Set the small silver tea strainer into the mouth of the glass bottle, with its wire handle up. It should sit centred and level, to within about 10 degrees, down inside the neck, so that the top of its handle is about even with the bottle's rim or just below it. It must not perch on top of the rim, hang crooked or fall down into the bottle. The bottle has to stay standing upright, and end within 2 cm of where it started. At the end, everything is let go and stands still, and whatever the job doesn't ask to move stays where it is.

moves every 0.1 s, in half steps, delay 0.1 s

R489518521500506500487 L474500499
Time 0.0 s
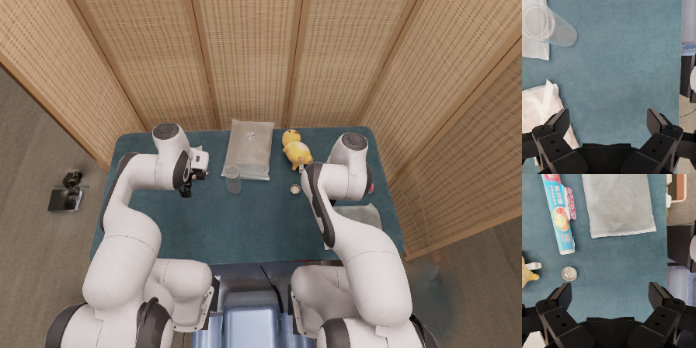C562 R561740355500600501493501400085e554654238 L437739361501600500495500400085e430655242

R476534543500512500487 L448500497
R474542549498512500490 L440500495
R476540547498510500486 L450500496
R478538543500512500487 L456500496
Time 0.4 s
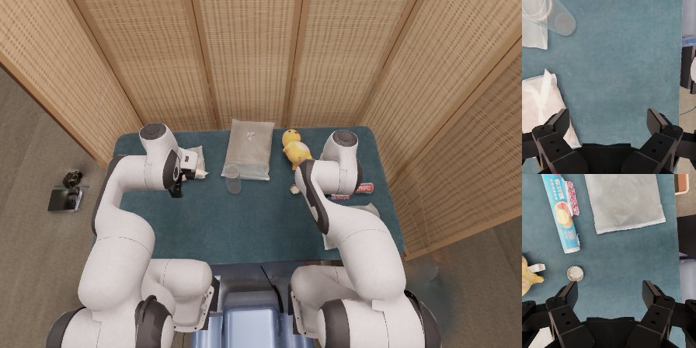C562 R557747363500600500485500401072e554651248 L427739360501600500496500400085e431655242

R472548547500512500487 L448500497
R480534531500506500495 L464500498
R484532531500506500488 L466500498
R484536531500512500488 L460500498
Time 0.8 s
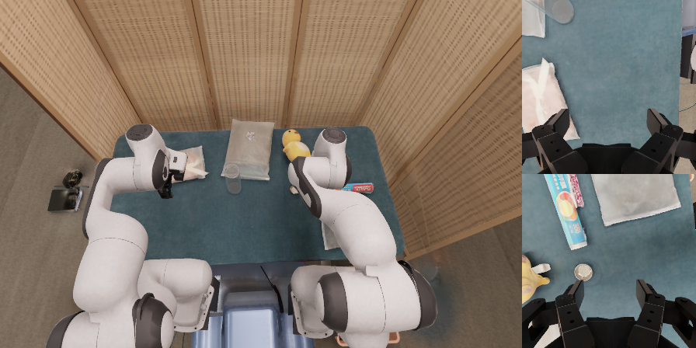C562 R553754370500600500478500402058e554648260 L419739360500600500495500400085e431655241

R476560543500512500488 L442500497
R484542531500506500500 L464500500
R487534527500508500487 L492500504
R485538527500512500487 L504500504
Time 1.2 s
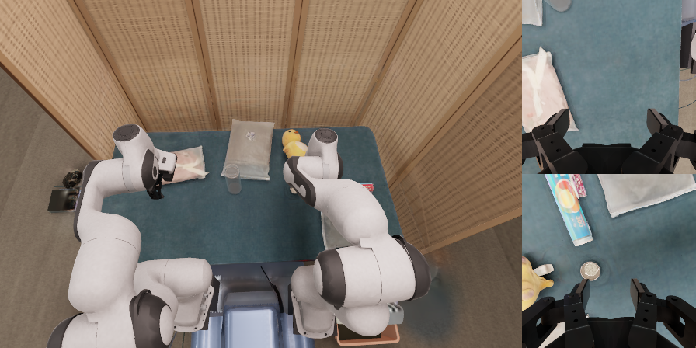C562 R549764377500600500470500405039e554647274 L412739359501600500495500400085e431655242

R476564539500512500490
R487546529500506500500
R493536526
R489538523
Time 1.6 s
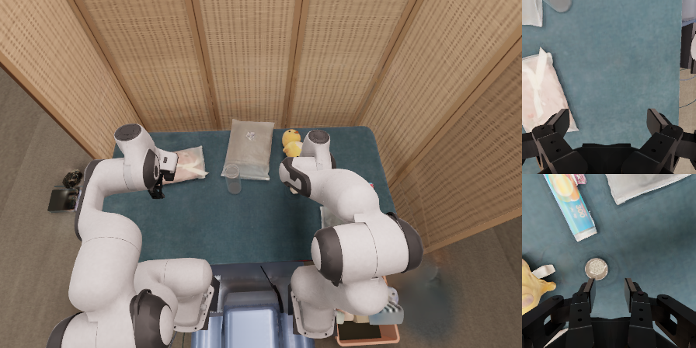C562 R546774383500600500466500406033e554648285 L412739359501600500496500400085e431655242

R483562529
R487550525
R493530520
R493520514
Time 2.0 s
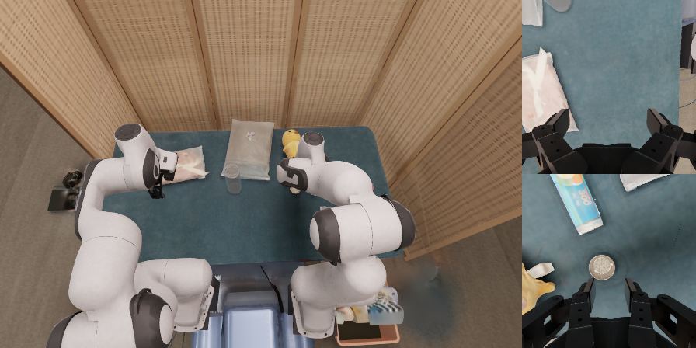C562 R544782387500600500466500406033e554649294 L412739359501600500496500400085e431655242

R491530514
R493530514
R496520510
R496514508
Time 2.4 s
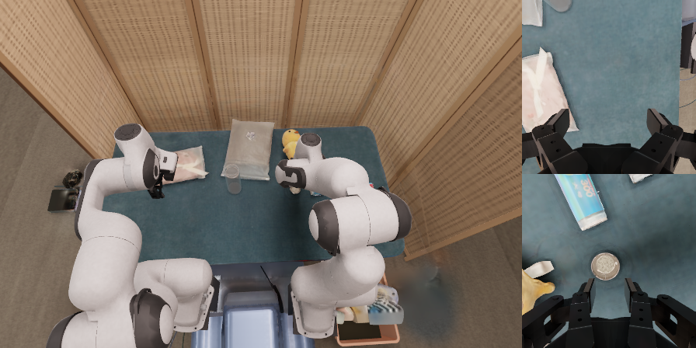C562 R543787389500600500466500406033e554651299 L412739359501600500495500400085e431655242

R496514508
R496516508
R498514508
R498514506
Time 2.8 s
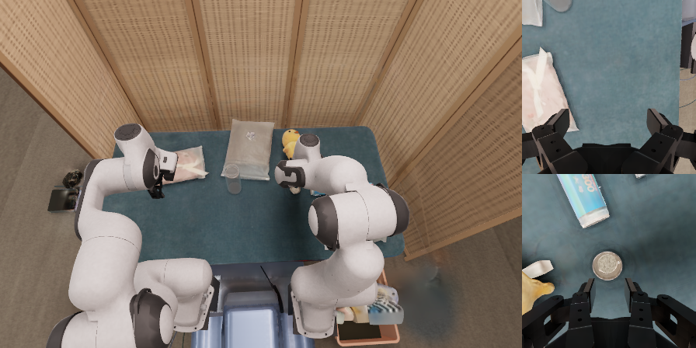C562 R542790390500600500466500406033e554652301 L412739359501600500495500400085e431655242

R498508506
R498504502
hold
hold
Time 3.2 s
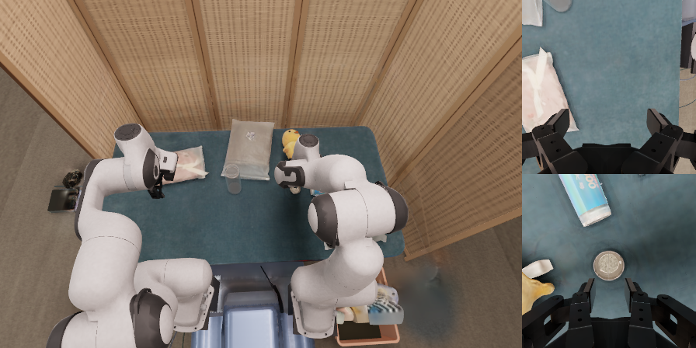C562 R542791391500600500466500406033e554653304 L412739359501600500495500400085e431655242

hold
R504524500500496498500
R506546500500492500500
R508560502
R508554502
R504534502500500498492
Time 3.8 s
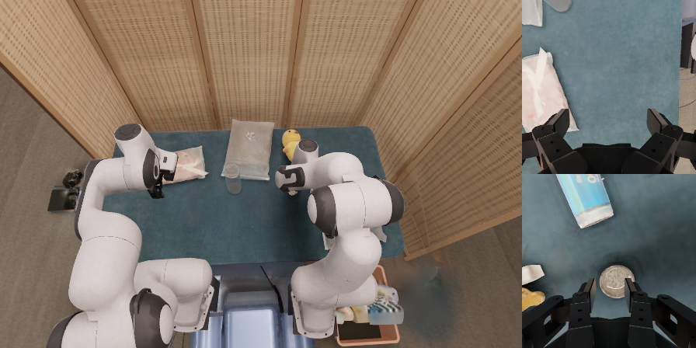C562 R543802390500600500469500405032e555656310 L412739359501600500495500400085e431655242

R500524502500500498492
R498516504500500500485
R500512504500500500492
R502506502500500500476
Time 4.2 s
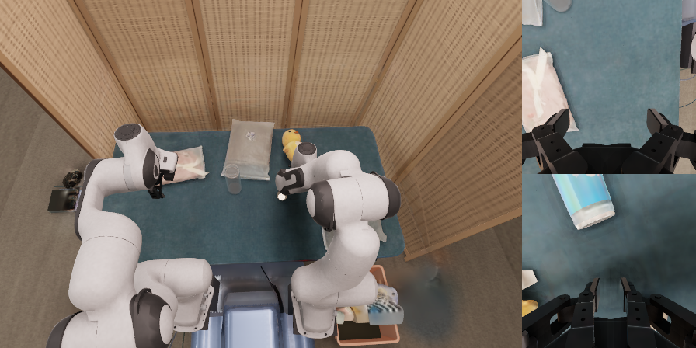C562 R543805390500600500469500405015e555657313 L412739359501600500495500400085e431655242

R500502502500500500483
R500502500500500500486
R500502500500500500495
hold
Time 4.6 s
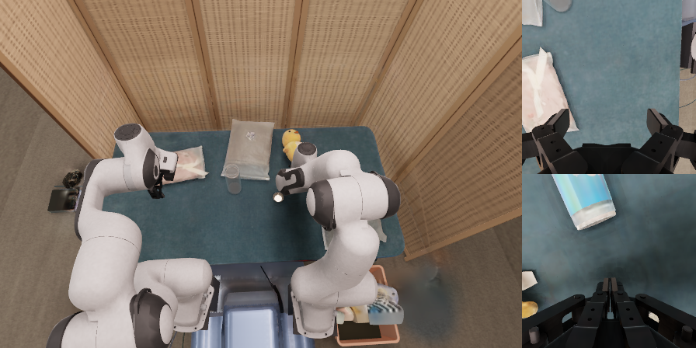C562 R543805390500600500469500405001e555657313 L412739359501600500495500400085e431655242

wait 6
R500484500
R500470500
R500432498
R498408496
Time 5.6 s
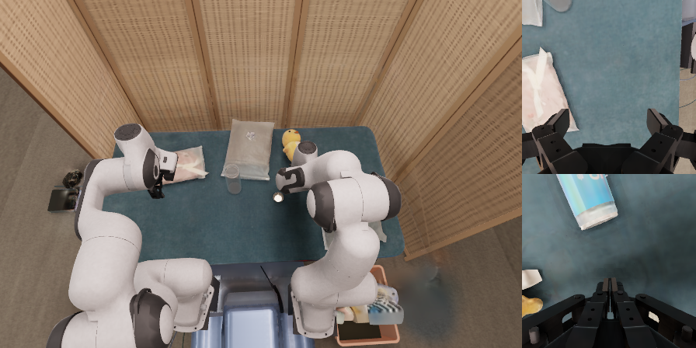C562 R543797391501600500469501405001e555655308 L412739359501600500495500400085e431655242

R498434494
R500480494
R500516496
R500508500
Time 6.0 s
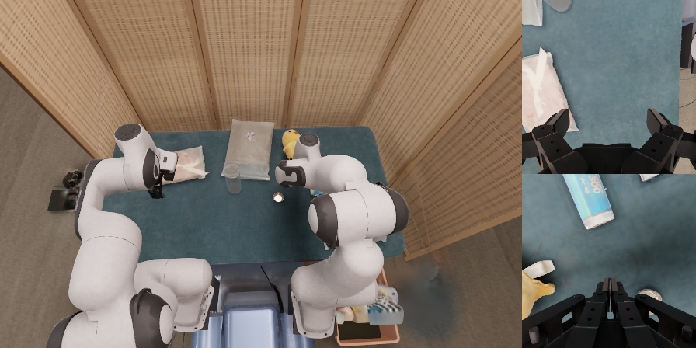C562 R543792390500600500469500405001e554652302 L412739359501600500495500400085e431655242

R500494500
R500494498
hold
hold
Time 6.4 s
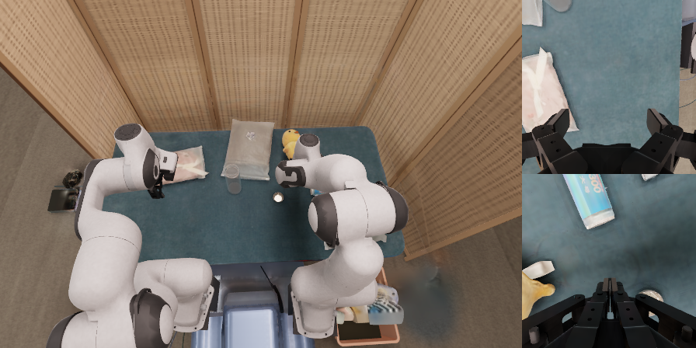C562 R543791391501600500469500405001e554652303 L412739359501600500495500400085e431655242

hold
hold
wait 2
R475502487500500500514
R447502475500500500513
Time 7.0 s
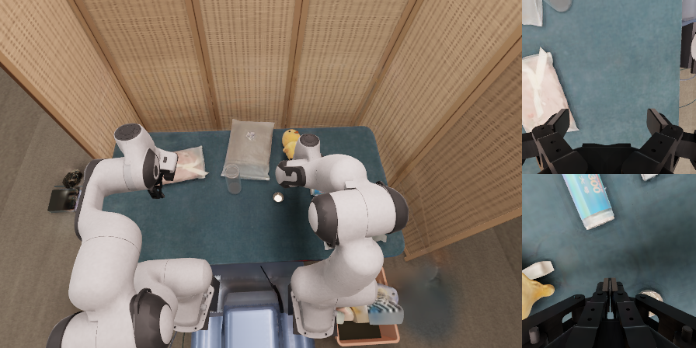C562 R542791390500600500469500405003e554652302 L412739359501600500495500400085e431655242

R432500467500500500525
R441496471502500500516
R461496478500500500513
R477500487500500500506
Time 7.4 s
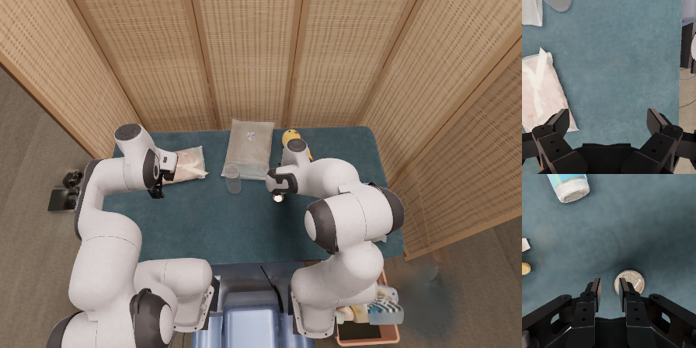C562 R530791384500600500470500405028e552651300 L412739359501600500495500400085e431655242

R479498489
R481498489
R477498487
R481498489
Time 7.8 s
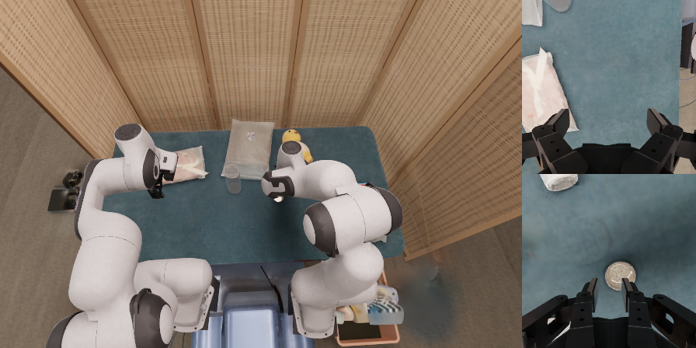C562 R525791382500600500470500405027e551651299 L412739359501600500495500400085e431655242

R486498493
R488498493
R486500491
R486500491
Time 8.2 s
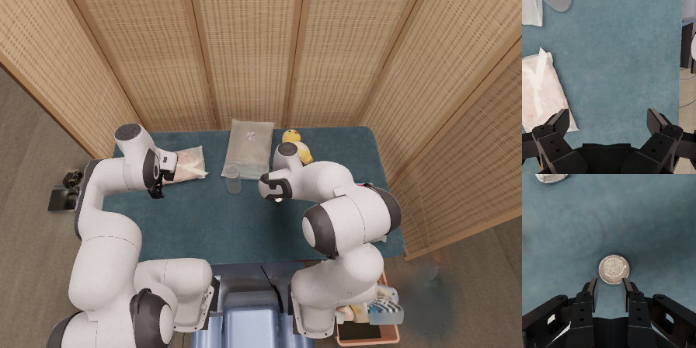C562 R522791380500600500470500405027e550651298 L412739359501600500495500400085e431655242

R488498493
R494498498
hold
hold
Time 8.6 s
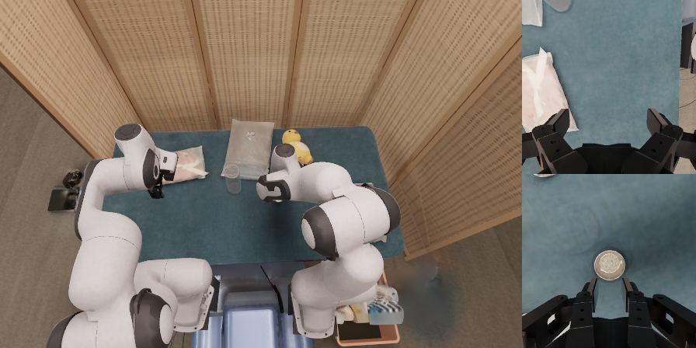C562 R521791380500600500470500405027e549651299 L412739359501600500495500400085e431655242

hold
R504522498
R508544498500498500500
R508558498
R506554502
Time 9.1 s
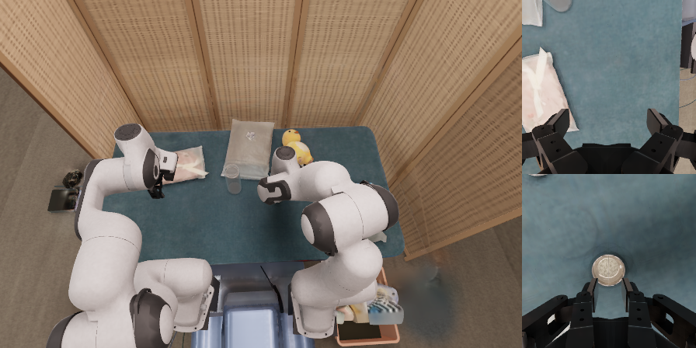C562 R522800379500600499471499404027e549653303 L412739359501600500495500400085e431655242

R502534502
R500524502
R498516504500500498489
R500512504500500498489
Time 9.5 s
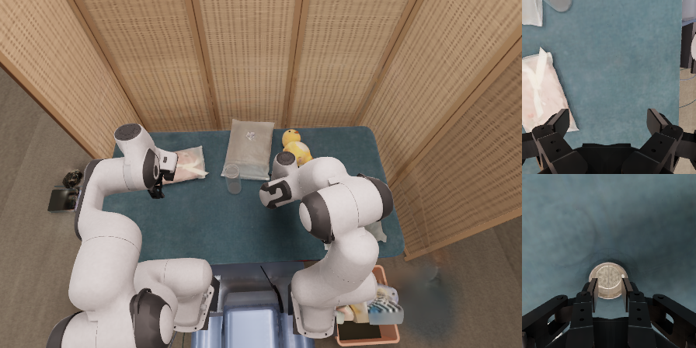C562 R523804379500600499471500404025e549655308 L412739359501600500495500400085e431655242

R500506504500500500475
R500504502502500500484
R500502502502498500485
R500502500500498500495
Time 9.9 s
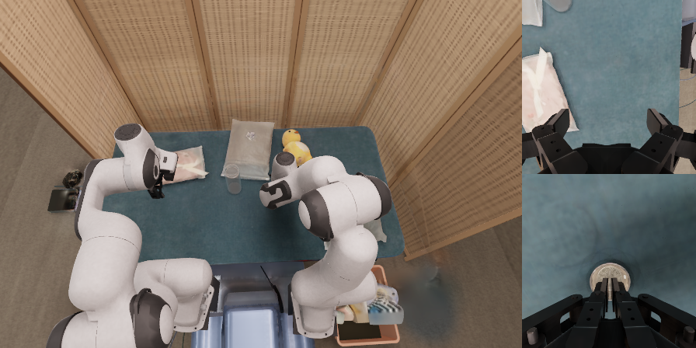C562 R522805379500600500471500404002e549656309 L412739359501600500495500400085e431655242

hold
hold
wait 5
R500486500
R500472500
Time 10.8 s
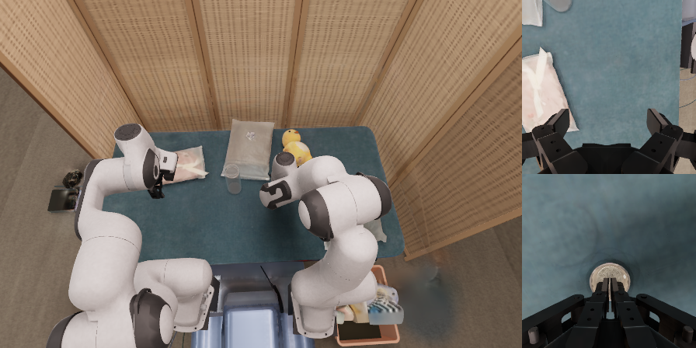C562 R523804379500600499471500404002e549654306 L412739359501600500495500400085e431655242

R500432500
R498402500
R500430496
R500476496
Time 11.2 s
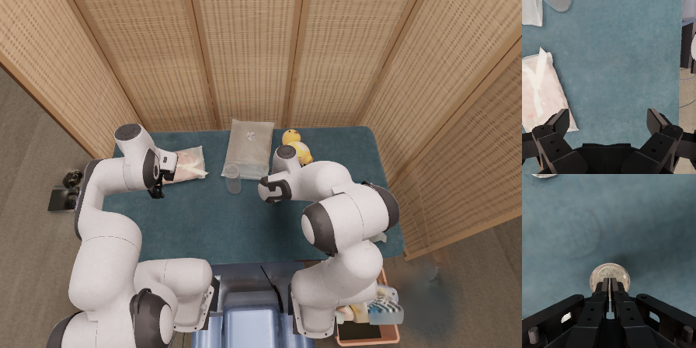C562 R522790379500600499471500404002e550651299 L412739359501600500495500400085e431655242

R500512498
R500504504
R500490504
R500492500
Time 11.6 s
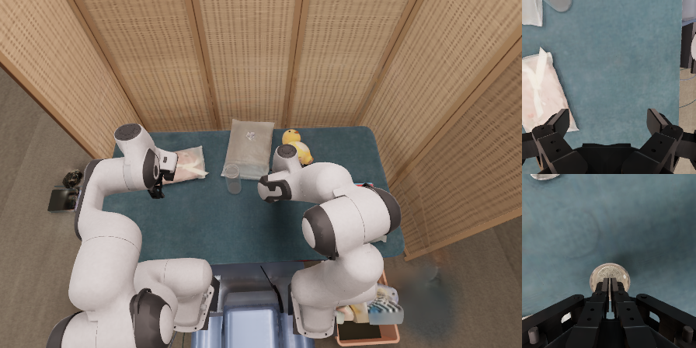C562 R522792379500600500471500404002e550651298 L412739359501600500495500400085e431655242

hold
hold
hold
hold
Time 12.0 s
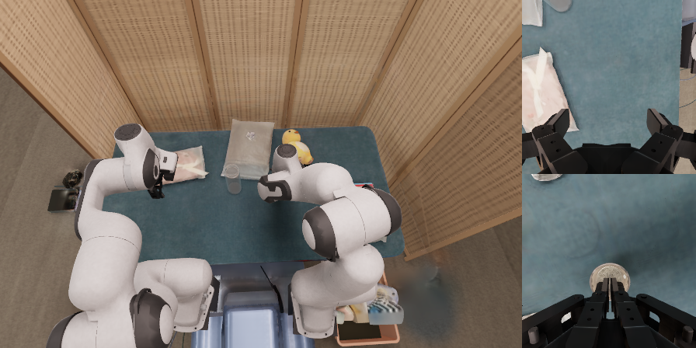C562 R522791379500600500471500404002e550650294 L412739359501600500495500400085e431655242

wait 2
R494462502
R488426503
R468398506
R452400508
R435418513
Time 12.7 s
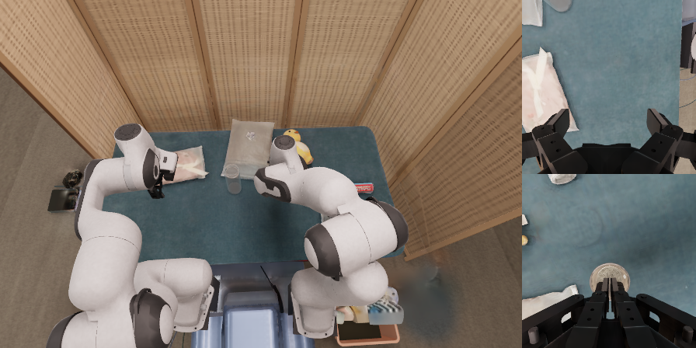C562 R517774381500600501472501404002e549648287 L412739359501600500495500400085e431655242

R429424517
R421432518
R415438520
R423456520
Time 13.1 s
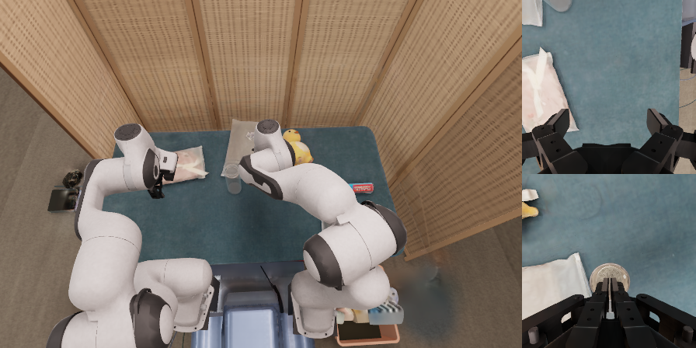C562 R498757385500600501471501404002e548648286 L412739359501600500495500400085e431655242

R433468521
R441476517
R463484510
R459488510
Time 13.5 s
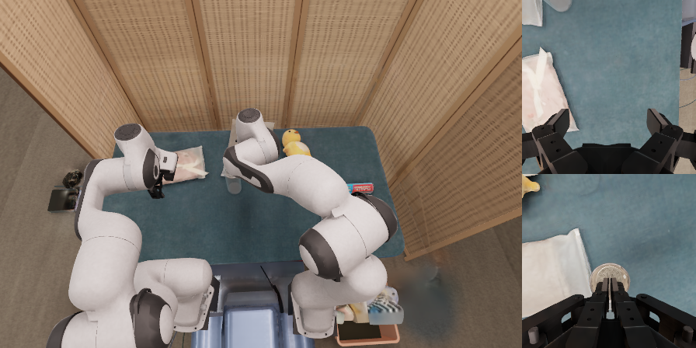C562 R488752387500600500471500404002e545649291 L412739359501600500495500400085e431655242

R449488516
R433484519
R455490512
R473496511
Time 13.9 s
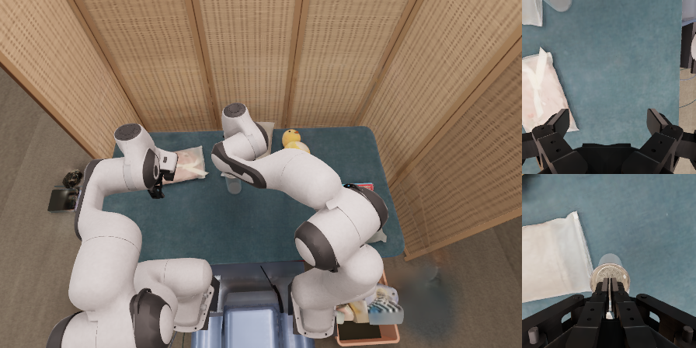C562 R478750390500600500471500404002e543651296 L412739359501600500495500400085e431655242

R472500509
R464498508
R472500507
R484500507
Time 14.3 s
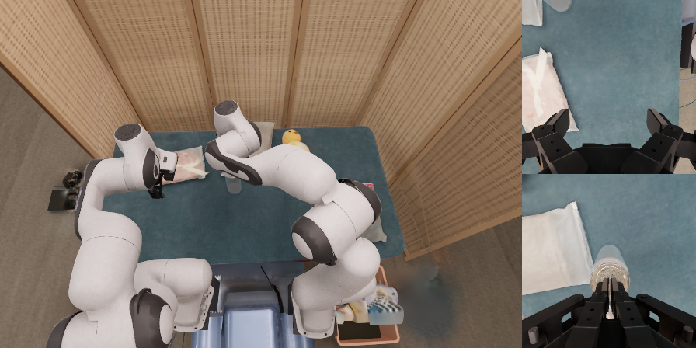C562 R472750391500600500471500404002e542652299 L412739359501600500495500400085e431655242

R486500507
R484500505
R484500505
R484500503
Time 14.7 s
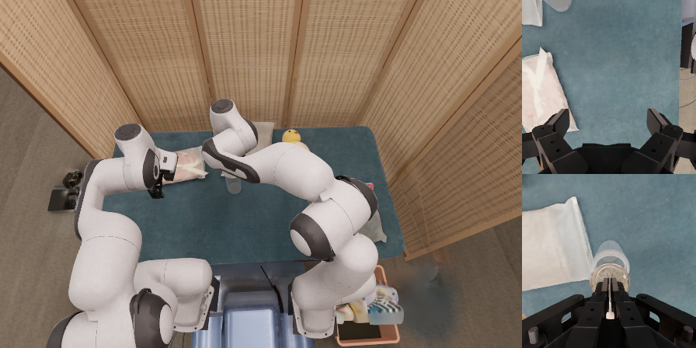C562 R469749392500600500471500404002e541653301 L412739359501600500495500400085e431655242

R486500505
R492500504
hold
hold
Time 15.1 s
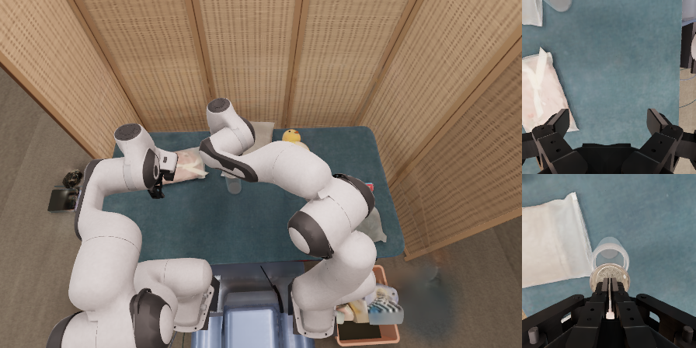C562 R468749392500600500471500404002e540654302 L412739359501600500495500400085e431655242

hold
R506514498
R512526497
R512534499
R506532500
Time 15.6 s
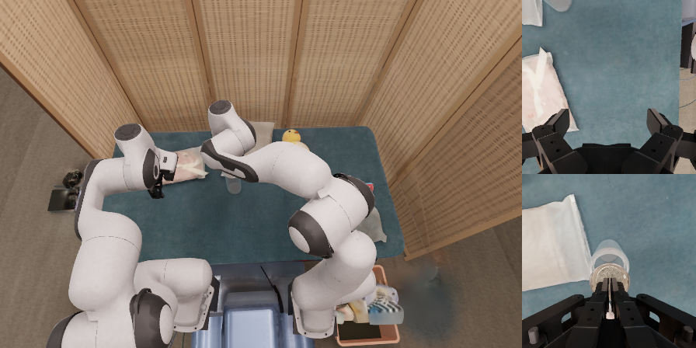C562 R470754392500600499471500404002e540654303 L412739359501600500495500400085e431655242

R502530500
R500534500
R500534500
R498528502
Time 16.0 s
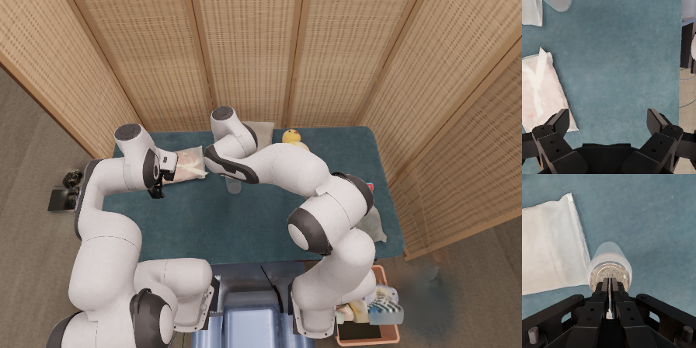C562 R470761392500600499471499404002e540655305 L412739359501600500495500400085e431655242

R500520502
R500510500
R500510500
R498512500
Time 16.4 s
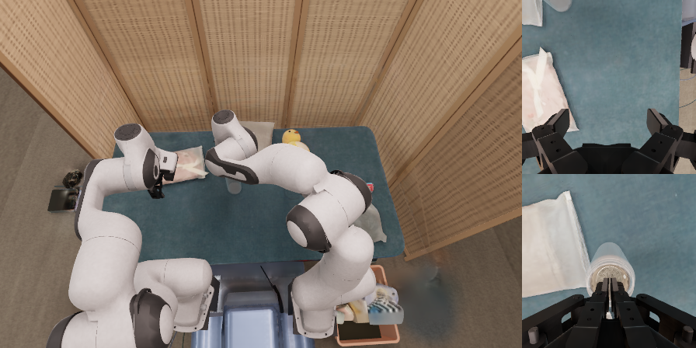C562 R470763392500600499471500404002e540656306 L412739359501600500495500400085e431655242

R500516502
R500518502
R500514500
R498508500
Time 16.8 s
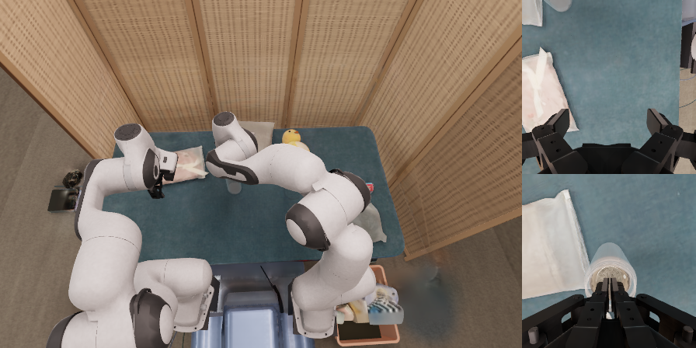C562 R470766392500600499471500404002e539656307 L412739359501600500495500400085e431655242

R500502500
hold
hold
R500502500500500500514
R500502500500500500509
